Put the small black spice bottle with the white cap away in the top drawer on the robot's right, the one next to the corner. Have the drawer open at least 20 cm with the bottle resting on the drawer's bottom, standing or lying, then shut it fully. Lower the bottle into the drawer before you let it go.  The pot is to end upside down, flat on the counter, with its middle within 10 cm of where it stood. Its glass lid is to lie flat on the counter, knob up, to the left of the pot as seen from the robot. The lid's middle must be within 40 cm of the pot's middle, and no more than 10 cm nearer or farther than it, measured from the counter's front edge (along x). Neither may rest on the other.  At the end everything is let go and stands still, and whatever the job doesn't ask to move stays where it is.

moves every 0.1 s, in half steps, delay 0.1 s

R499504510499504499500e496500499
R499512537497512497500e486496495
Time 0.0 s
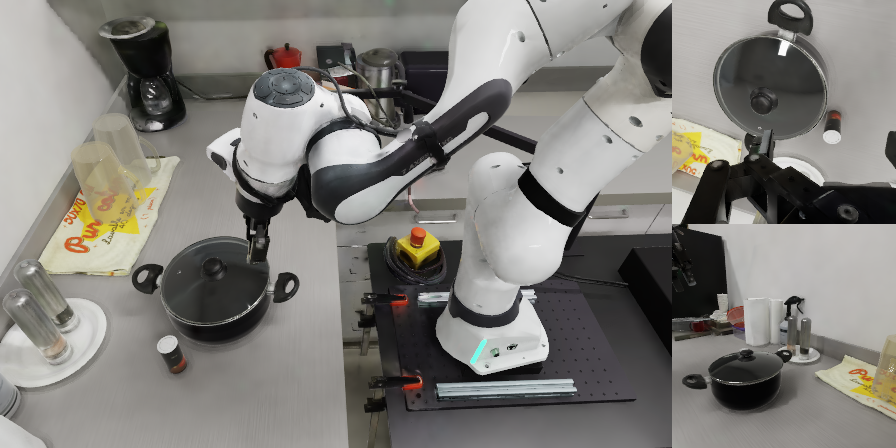C545 R464649384474595518517523404088e593549378

R501528581493526496500e470492492
R505544630487544494500e451488489
R516560675481560494500e430486492
R531576712478574494500e412484500
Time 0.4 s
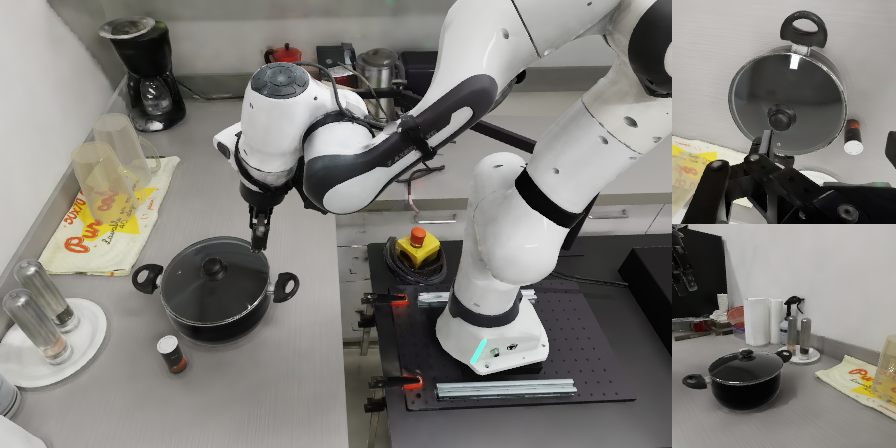C545 R466653396479596519504520402088e590548378

R557588740476586494500e399484512
R588596757474596496500e391488529
R565570680481570497500e417492531
R589572683483574498500e419496546
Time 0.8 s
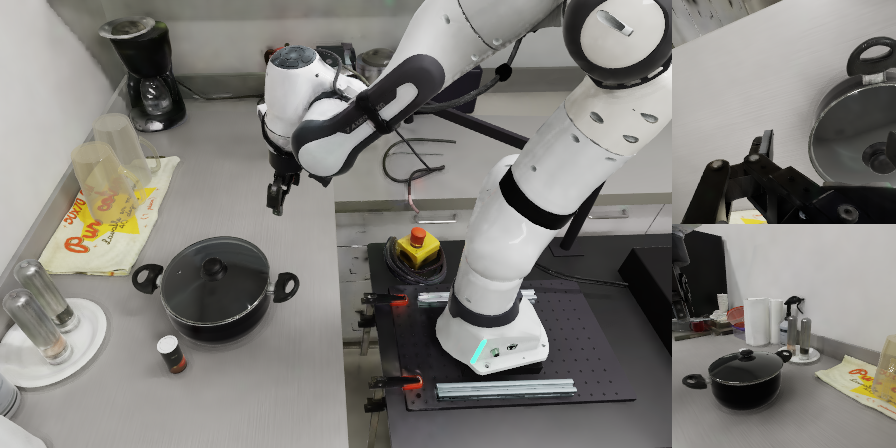C545 R478666432489598515463510408088e579547378

R623580687482582500500e426502560
R677592710482598500500e430506577
R640570659487572499500e446506564
R659574646487574499500e455510575
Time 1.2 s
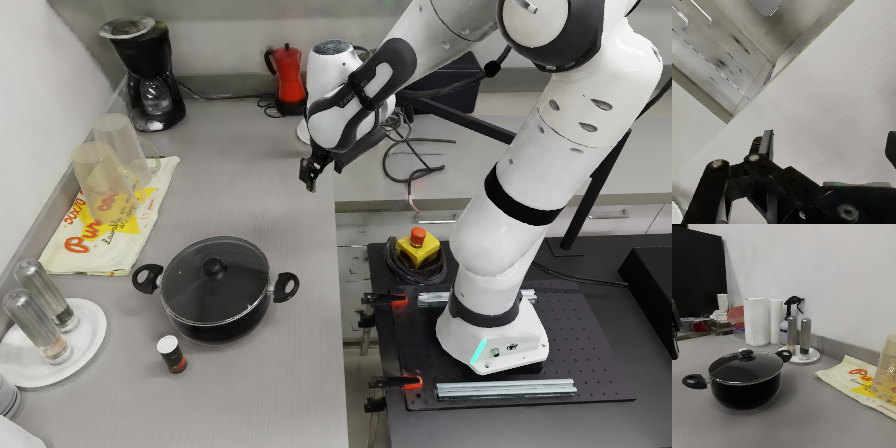C545 R500677460496600509429503430088e570546385

R675576625489576501500e465514581
R709580620489584501500e477518589
R723580607490584499500e487520590
R705572579491574498500e494522583
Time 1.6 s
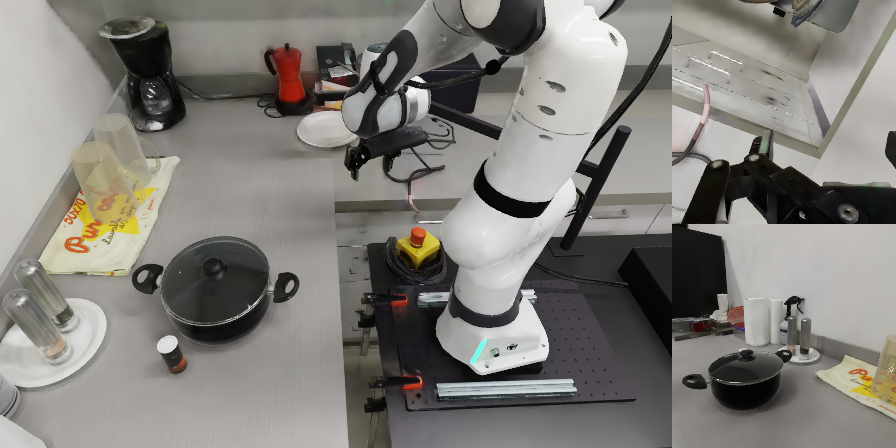C545 R529689479499600503407500463088e566548396

R659556555493560499500e499520568
R600538535497540500500e500514548
R545520521499524501500e500510530
R507508514501512501500
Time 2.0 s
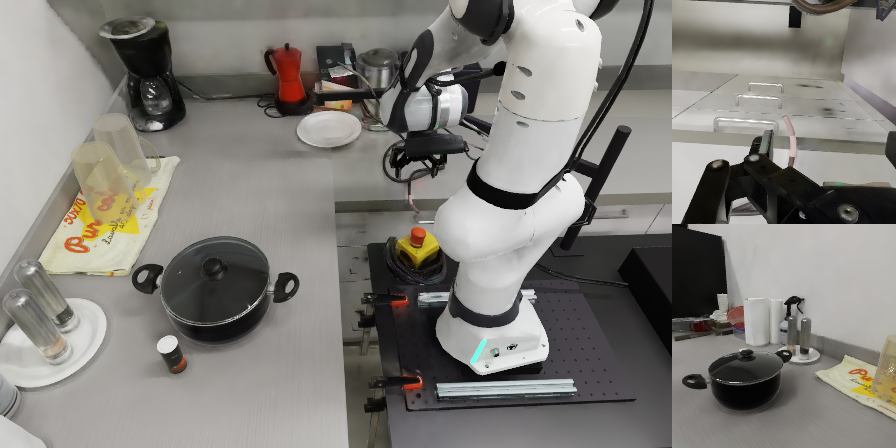C545 R556697486501600499400501492088e566550405

R489500509501506501500
R486498509
R492498509
R496498510
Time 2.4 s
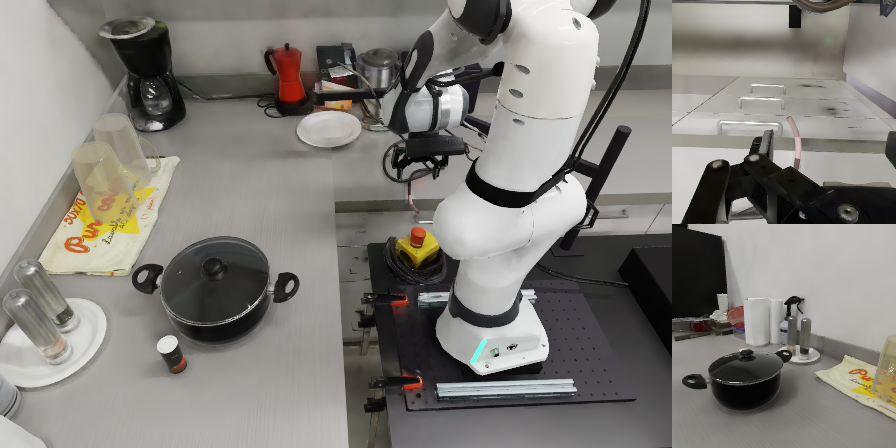C545 R556698487501600499400501494088e566551406

R499500507
R500500506
hold
hold
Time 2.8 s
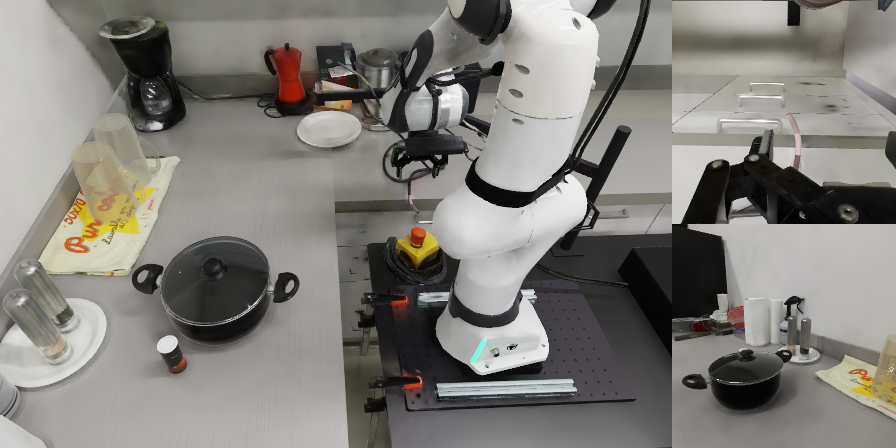C545 R556698488500600500400500495088e566551406

hold
hold
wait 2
R504530498501500501460
R510558498503500500460
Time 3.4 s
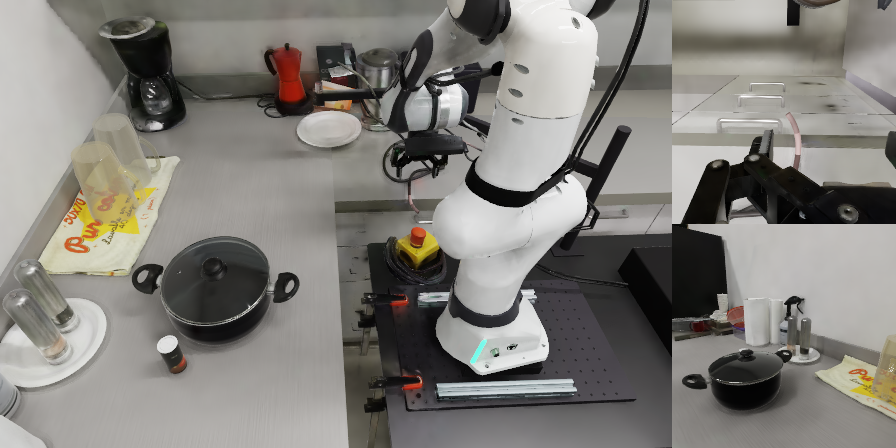C545 R556698488500600500400500496087e566551407

R515586495503498500460
R522602490503496500460
R525608490503494500460
R526606491503494500460
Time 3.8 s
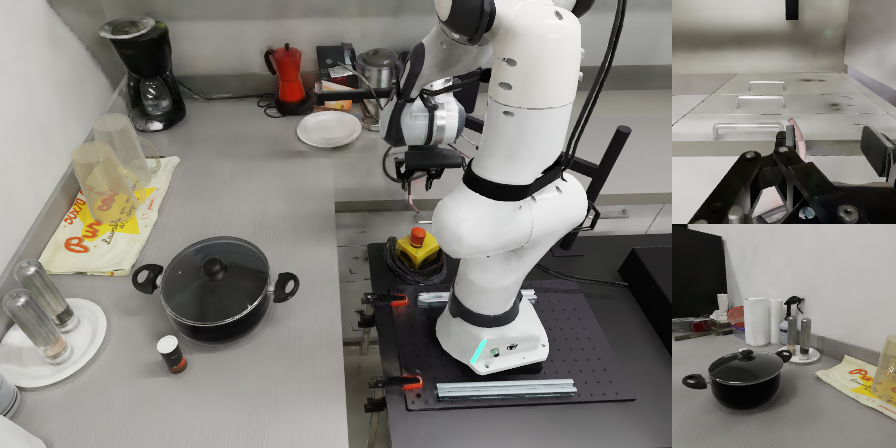C545 R557708488499600502400499498052e563555415

R532600497506494500460
R538594502507494501463
R539584508507494501472
R552576517511494502481
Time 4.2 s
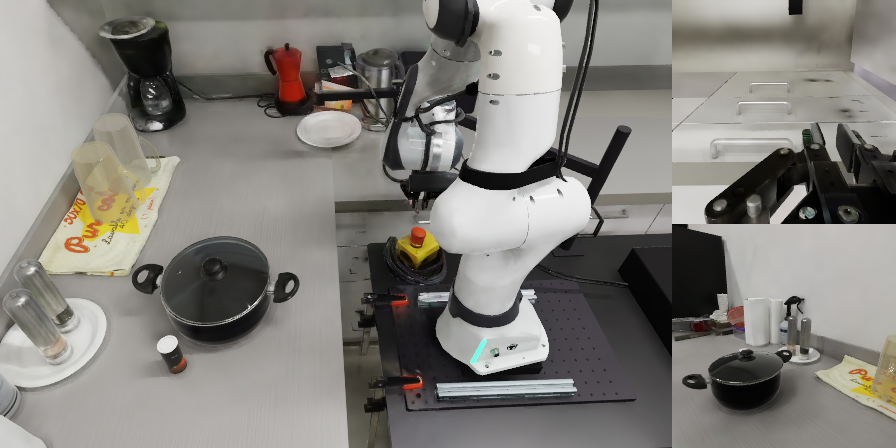C545 R561723487499600505400499498014e564563428

R562568523514494505491
R568562526516494506500
R574560528519494506500
R576558532520492507500
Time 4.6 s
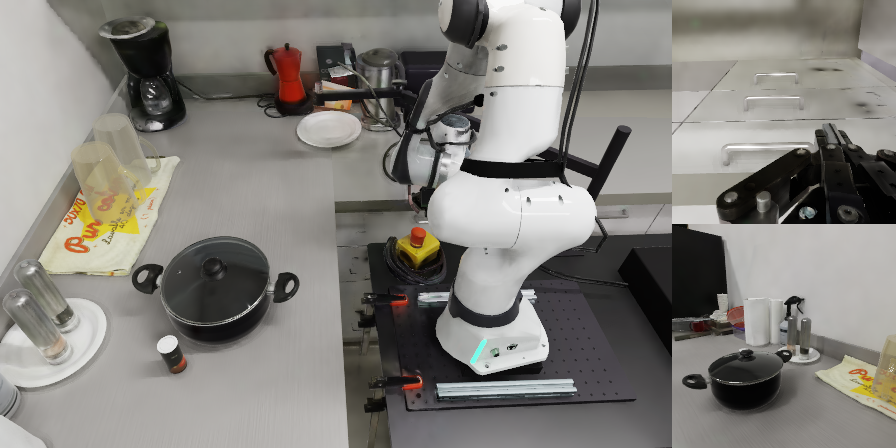C545 R570733489497599513400497498000e574572438

R572556534520490507500
R565554544523490507500
R557552556526490507500
R546548559526490507500
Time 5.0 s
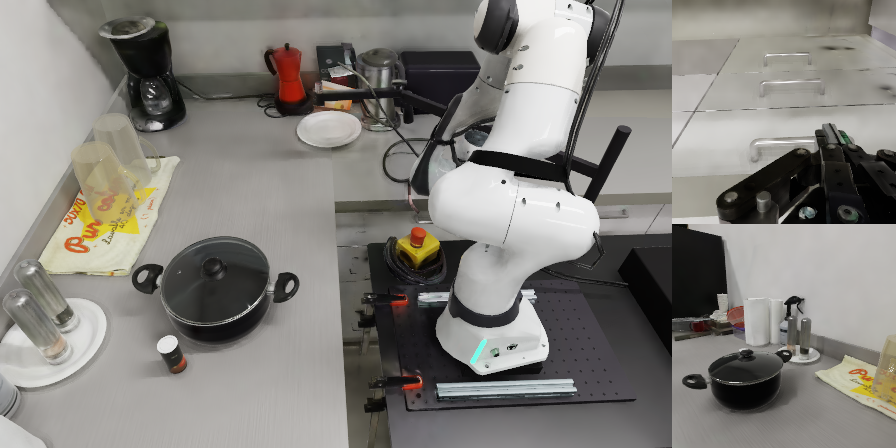C545 R582740494494597523400494498000e591581444

R525538544520490504500
R515532543517490502500
R505524542517488502500
R503518542516488500500
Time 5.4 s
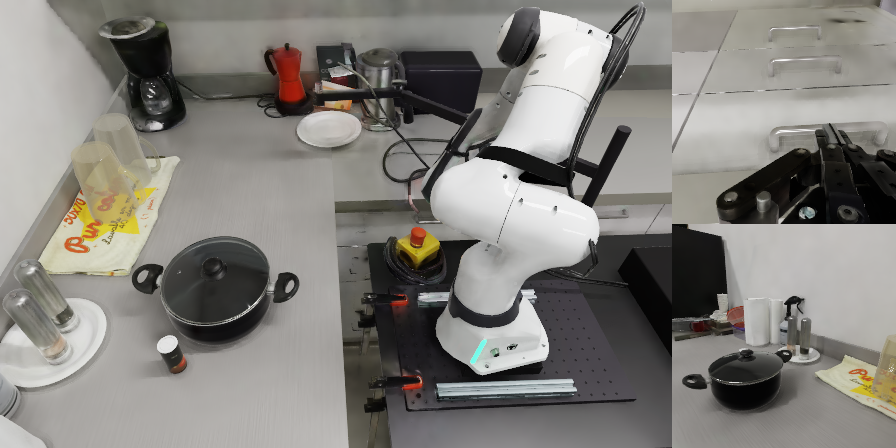C545 R588746501491594533400491497000e603591445

R504516538514488502500
R508514531513490501500
R506514524510490501500
R505512518508490499500
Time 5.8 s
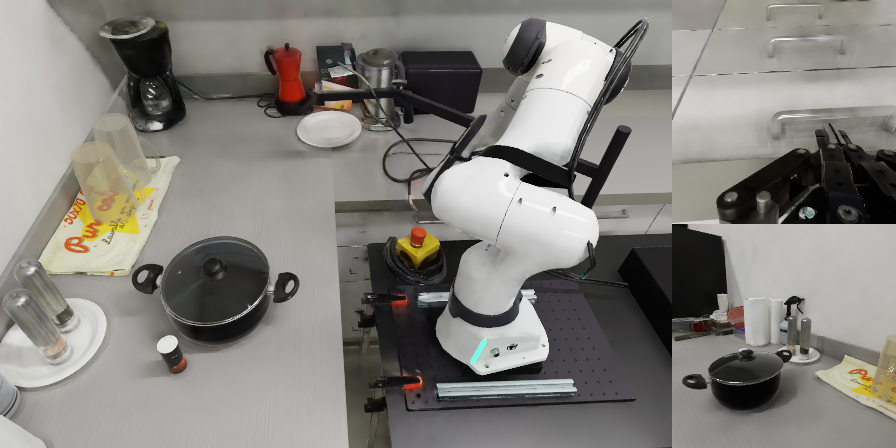C545 R589748507489591539401490496000e606596446

R504510517508490499500
R501510517508488499500
R502510515508488499500
R501508508507490498500
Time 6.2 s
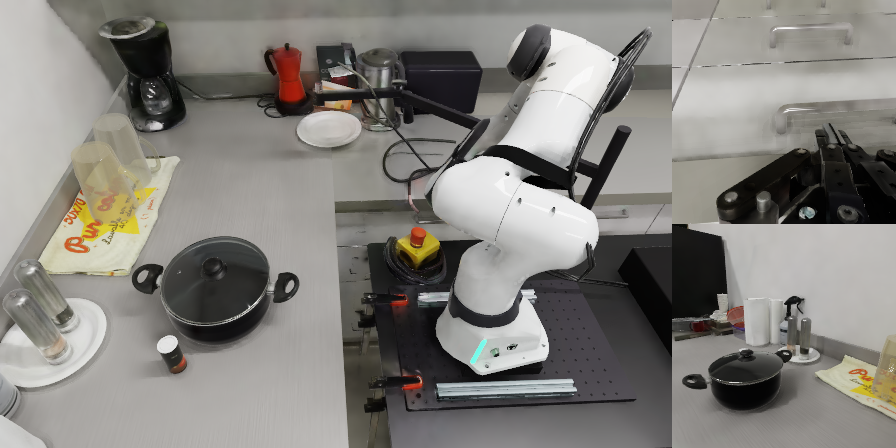C545 R590749510488590542401489496000e609600446

R499506504504490498500
R496504499503490497500
R493500499503488497500
R494500498503488497500
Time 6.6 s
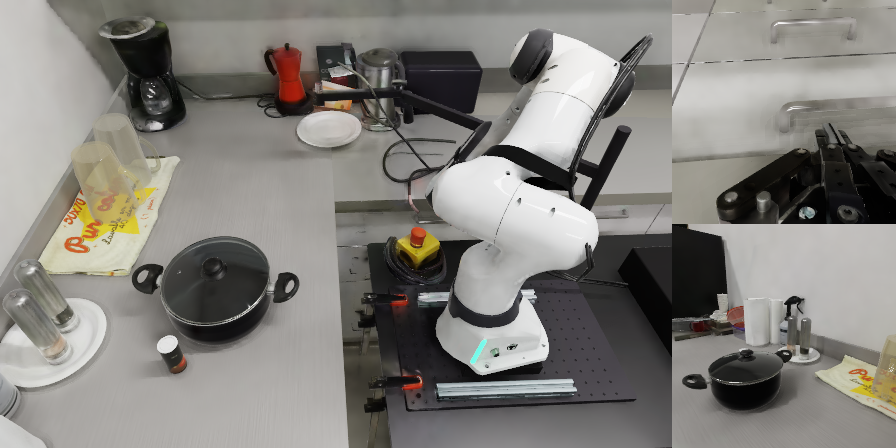C545 R591750511488589544401489496000e610602446

R496500496503490497500
R498500496500492497500
R501502496
R502500494
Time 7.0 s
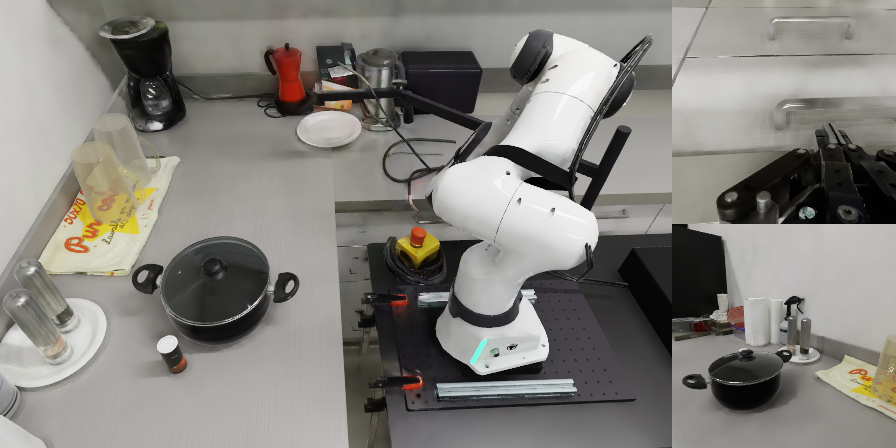C545 R590750511487589544401490492000e610602446

R502500494
R501500496
hold
hold
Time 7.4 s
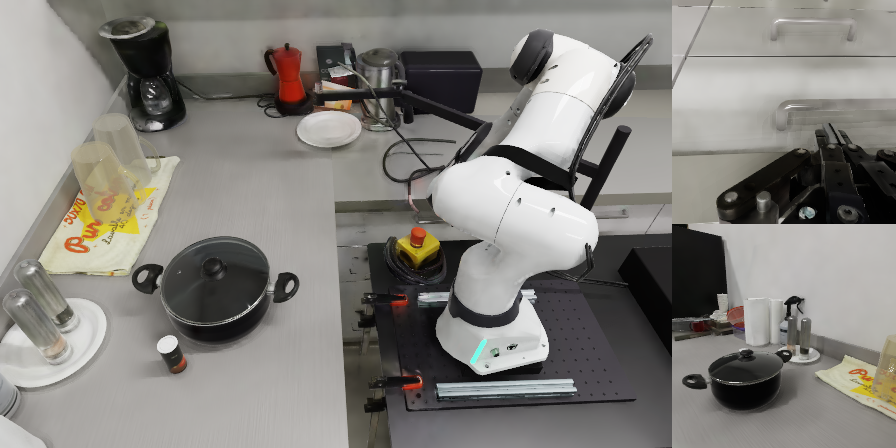C545 R590750511487589544401490491000e610602446

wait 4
R498504511
R499508526500500500500
R499518534
R502526537
R502534534
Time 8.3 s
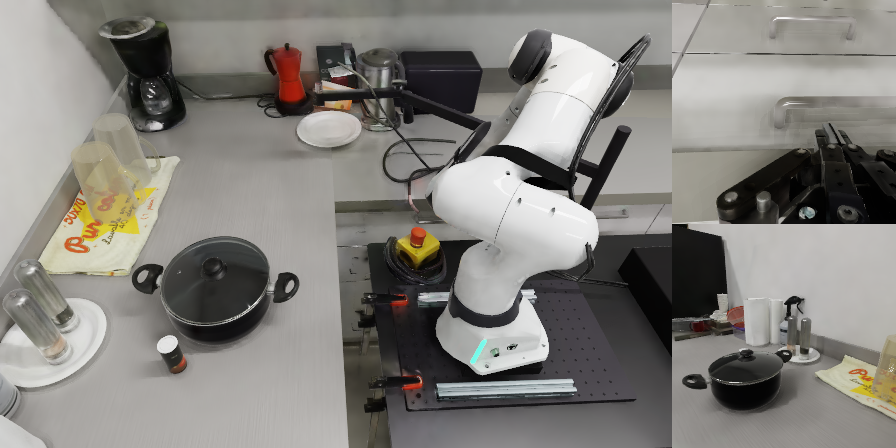C545 R590750513487589543401491490000e610602447

R502534528
R502532525
R503530524
R503528521
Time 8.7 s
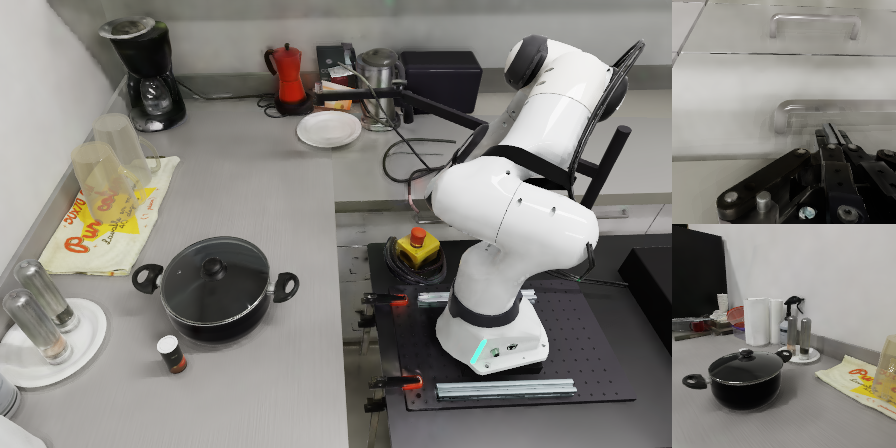C545 R589754514487589543401491489000e609605448

R503528521
R501530520
R503526518
R501520517
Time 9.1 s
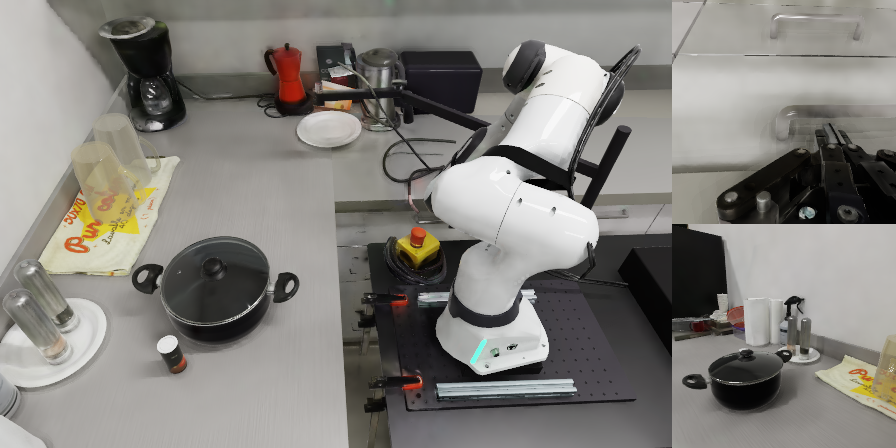C545 R589756515487589543401491490000e609608449

R502514515
R502510513
R502508513
R502508513
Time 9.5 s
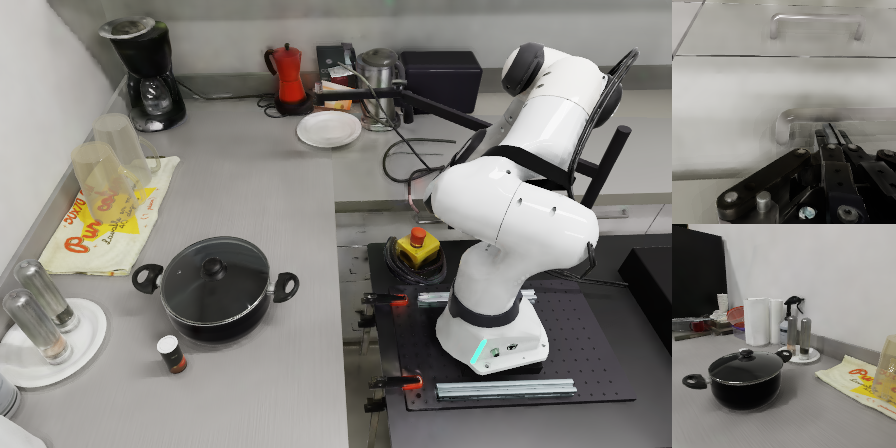C545 R589757516487589543401490490000e609609449

R502508513
R501506511
R502502510
R501498511
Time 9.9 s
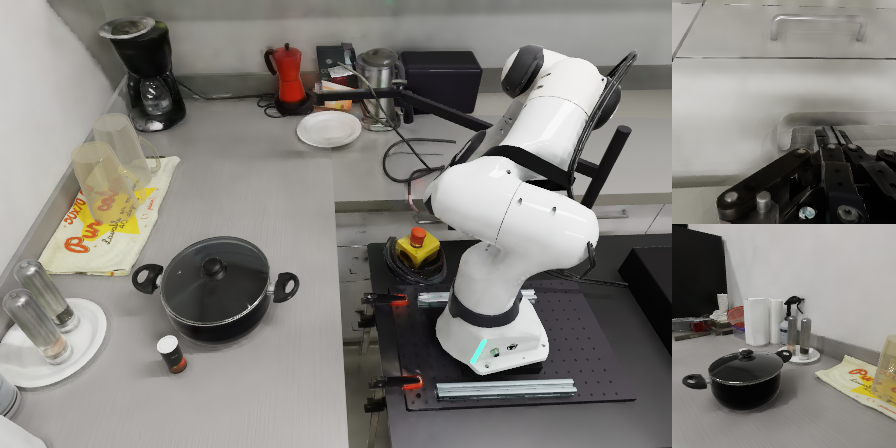C545 R590759516487589543401490490000e609610450

R501496511
R501496511
R501496501
R501496493
R503498479496502499500
R504498466491502498500
R504502445481504494500
R504502423471504493500
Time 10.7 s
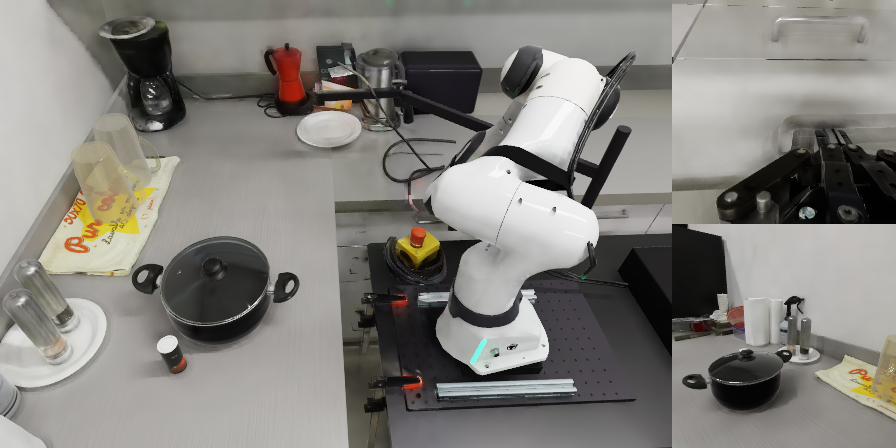C545 R590759516488590543401491490000e608610450

R505506392460504491500
R506506364453504490500
R505506371460504494500
R507506354457506494500
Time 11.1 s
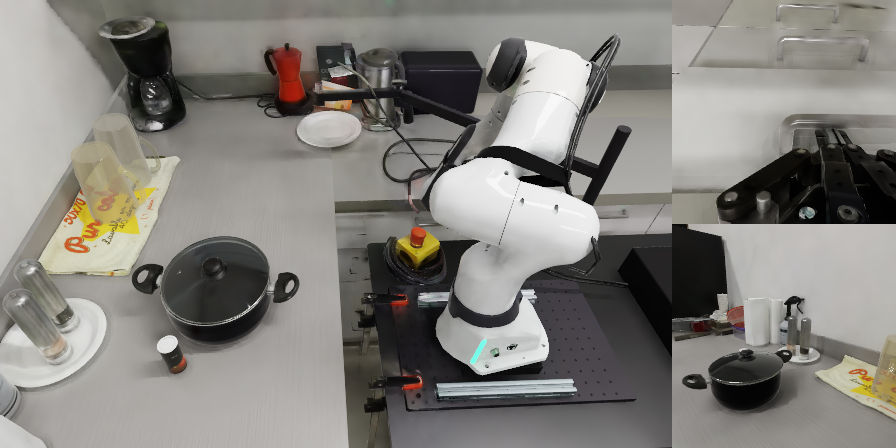C545 R590760512492594533401495491000e601605452

R507508344456506496500
R505506358460506497500
R504502384470506498500
R503498409477506499500
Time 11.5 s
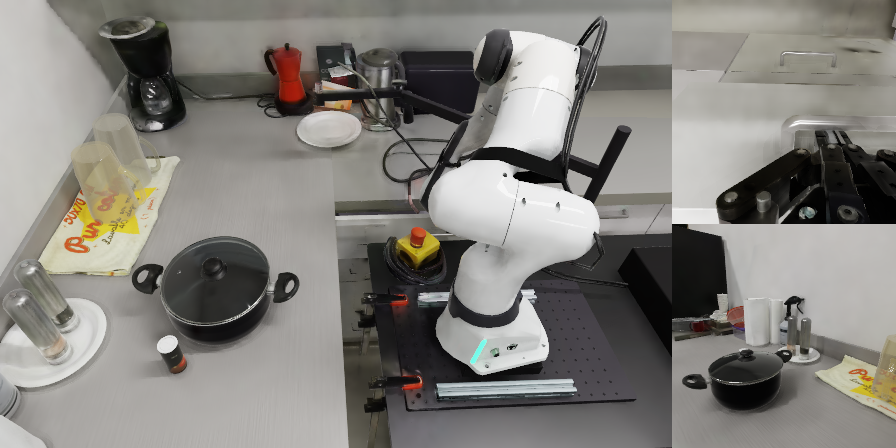C545 R591761500495598520400497493000e595601453

R501494432484504500500
R501492445489504501500
R501492450489504501500
R500492452489504501500
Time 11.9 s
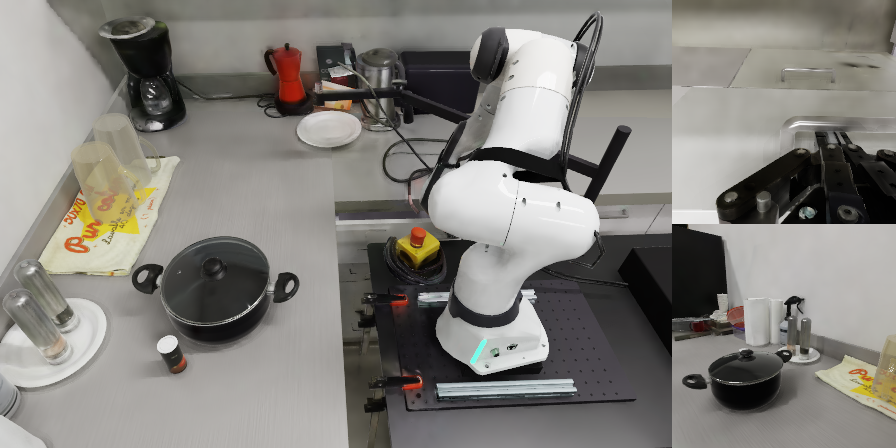C545 R591762496496599516400497493000e593599453

R490448451490504499500
R477404453490504496500
R446380458491502495500
R420372464491502495500
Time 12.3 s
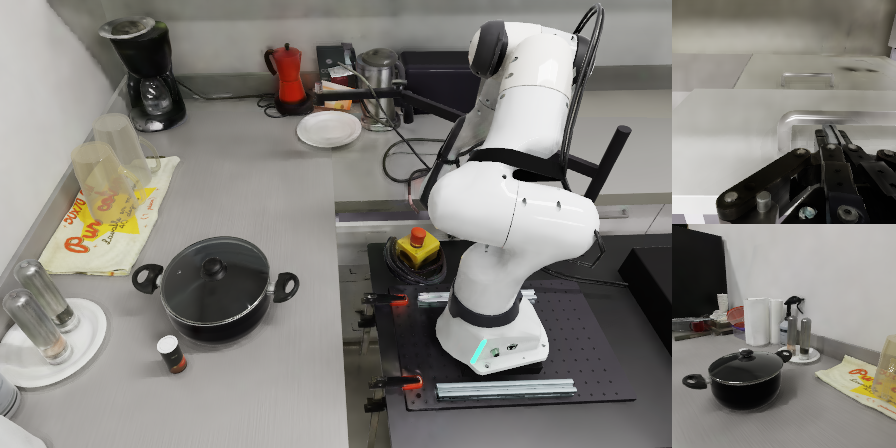C545 R590757493497599514400498495000e590594451

R402398472493502496500
R396428475493502496500
R402456478493502496500
R438478483494502498500
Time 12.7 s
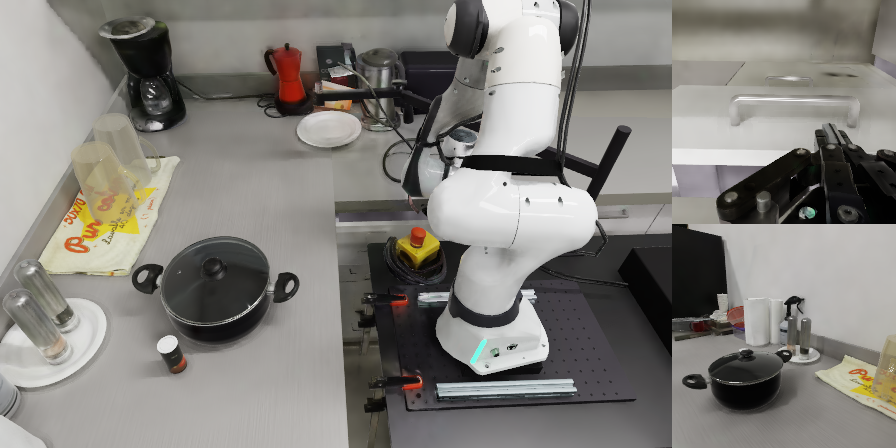C545 R575743490499600510400499495000e576580446

R441486488496502499500
R440490490494502500500
R427490492493502499500
R440488495
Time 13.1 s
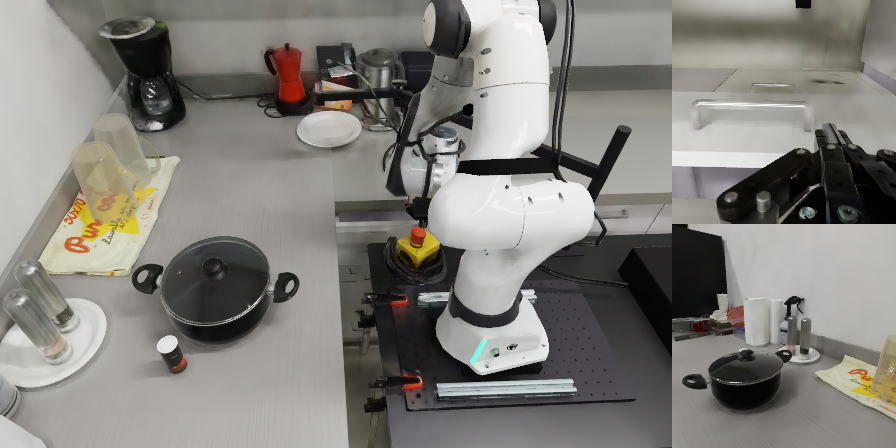C545 R564742488499600506400500495000e566578444

R430486507496502499500
R424488516494502500500
R416488522494502500500
R436492521
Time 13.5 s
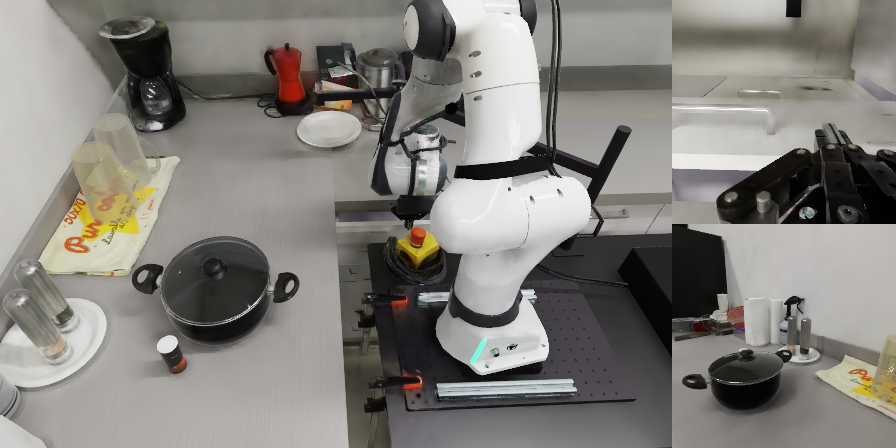C545 R553741487500600503400500495000e557577441

R437492532
R438494544497502500500
R435496552496502499500
R448498547
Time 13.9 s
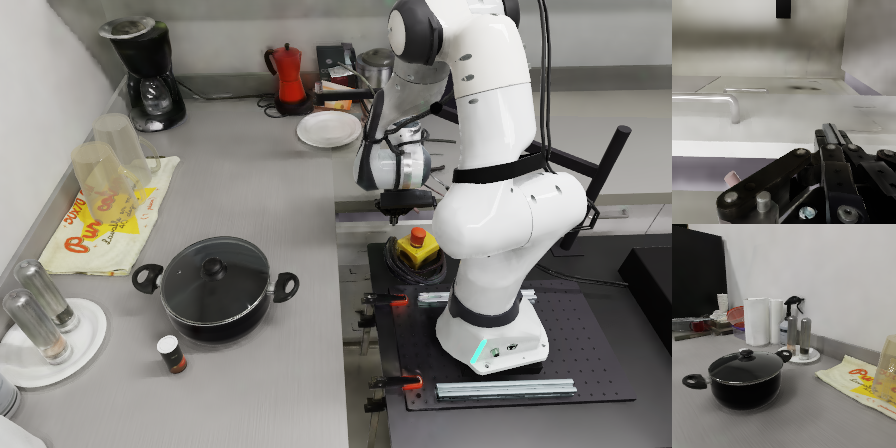C545 R543739490500600501400500495000e550576439

R458504548
R469510547
R477516547
R480518544
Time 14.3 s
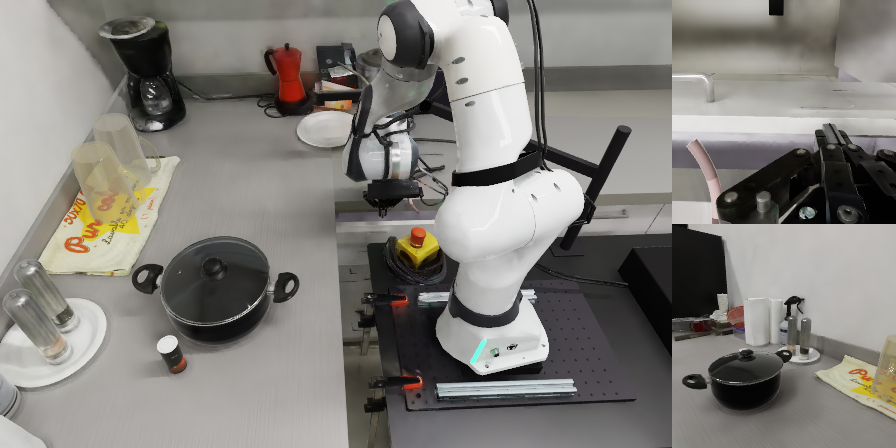C545 R536737495500600500400500495000e546577438

R481518539
R484518534
R486518531
R488516529
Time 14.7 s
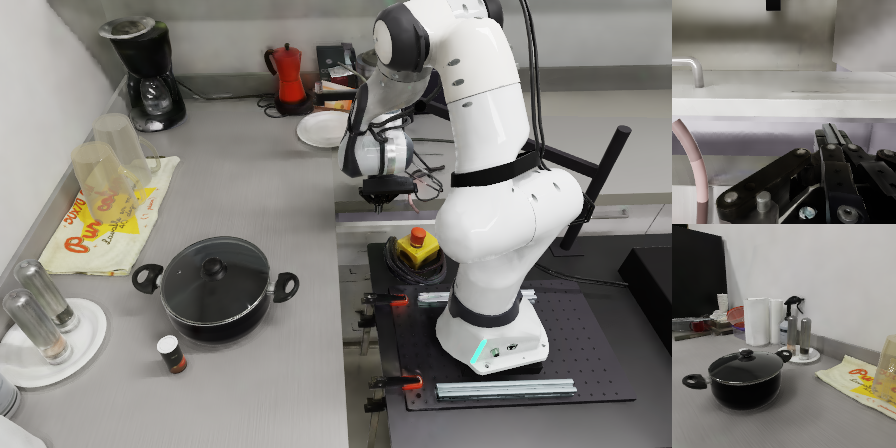C545 R533737500500600500400500496000e545578439

R488516529
R488516529
R493516523
R497516519
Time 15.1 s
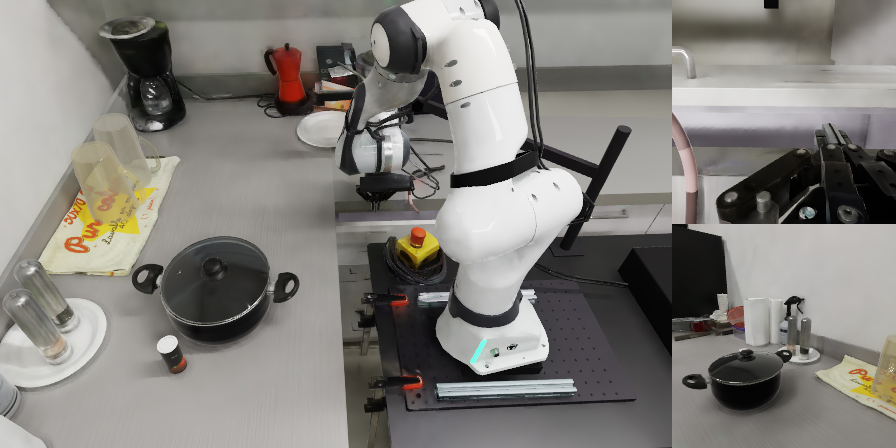C545 R531737502500600500400500496000e544579439

R501516514
R501514511
R501514511
R501514511
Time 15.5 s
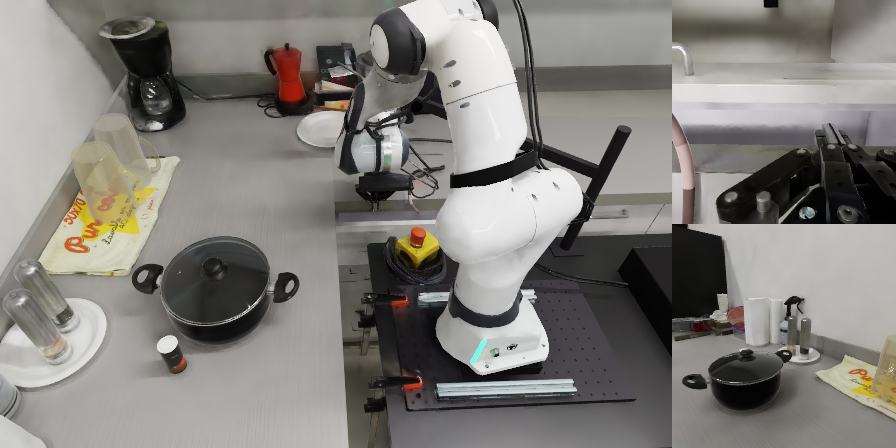C545 R531738503500600500400500496000e543580440

R499512510
R501510508
R502506504
hold
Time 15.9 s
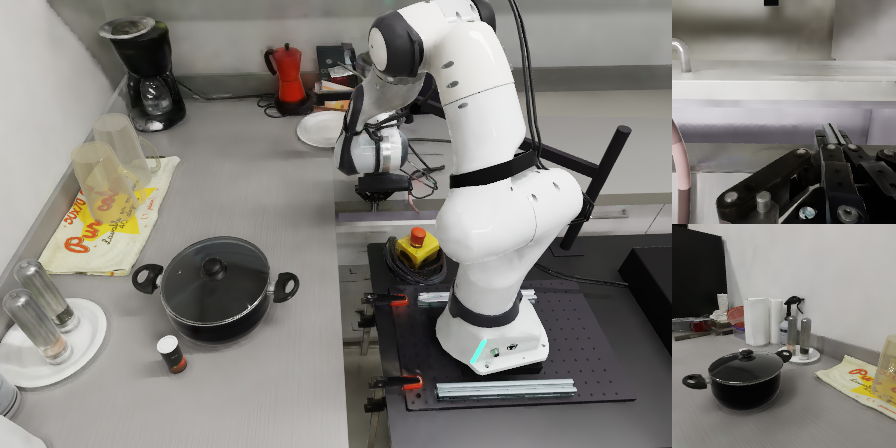C545 R531739504500600500400500496000e543582440

hold
hold
hold
R500496497
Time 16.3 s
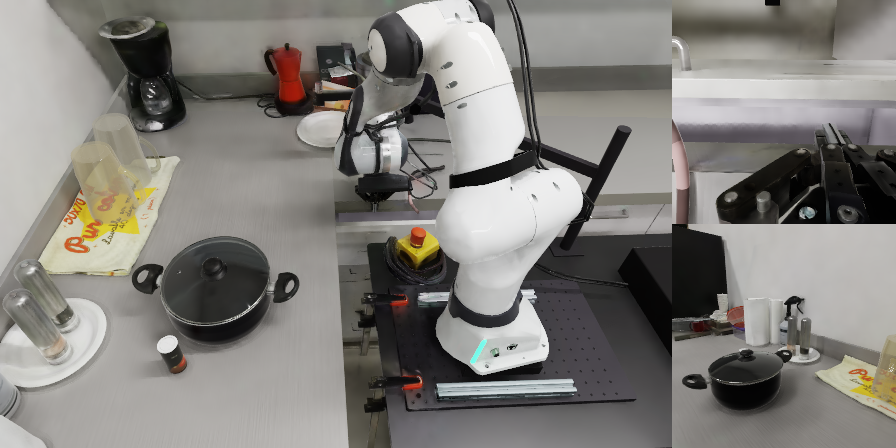C545 R531739504501600500400501496000e543582441

hold
hold
hold
hold
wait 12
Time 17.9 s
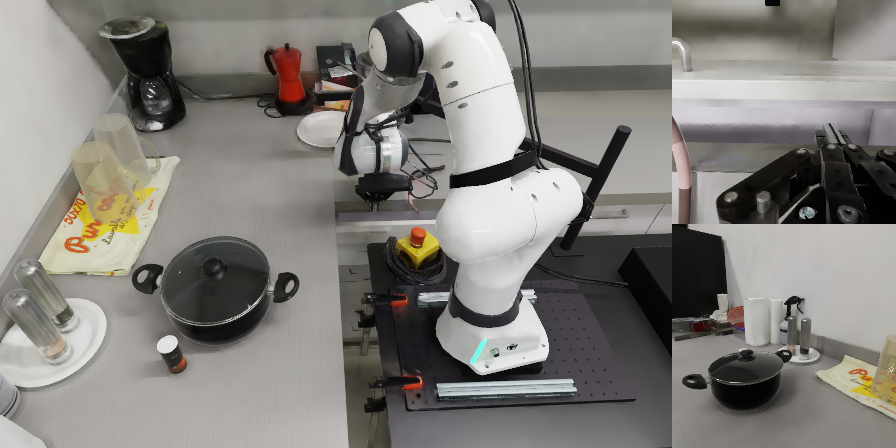C545 R531739504501600500400501496000e543582441

hold
R499524501
R499548504
R499570504
R499588510
R498576517
R499558523
